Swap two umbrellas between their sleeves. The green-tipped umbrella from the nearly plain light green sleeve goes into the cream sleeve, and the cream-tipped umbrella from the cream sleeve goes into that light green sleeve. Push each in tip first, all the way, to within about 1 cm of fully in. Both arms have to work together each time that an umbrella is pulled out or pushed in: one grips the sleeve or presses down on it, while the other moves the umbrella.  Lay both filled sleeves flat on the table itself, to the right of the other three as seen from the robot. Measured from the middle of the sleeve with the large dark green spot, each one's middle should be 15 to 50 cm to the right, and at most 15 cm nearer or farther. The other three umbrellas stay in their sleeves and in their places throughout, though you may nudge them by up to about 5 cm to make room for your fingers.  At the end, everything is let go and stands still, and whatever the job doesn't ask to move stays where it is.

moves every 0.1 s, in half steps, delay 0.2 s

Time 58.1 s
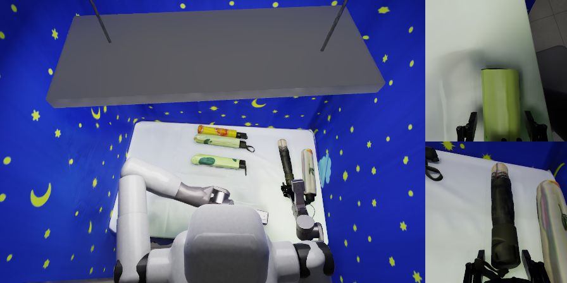C561 R592778343503552585599487504055e585726208 L534777296540591492479501402070e435685319

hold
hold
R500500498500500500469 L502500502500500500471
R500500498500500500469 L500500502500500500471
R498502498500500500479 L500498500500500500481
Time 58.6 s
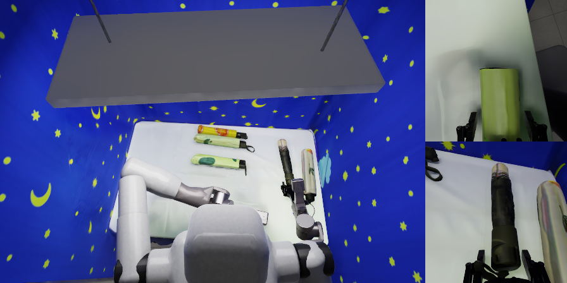C561 R592778343503552585599486504050e586726208 L534778296540591492479500402065e435685319

R498502498500500500484 L500498500500500500488
R501500468500500500484 L500468500500500500488
R503500440500500500484 L500440500500500500488
R506498404498500496490 L502414508
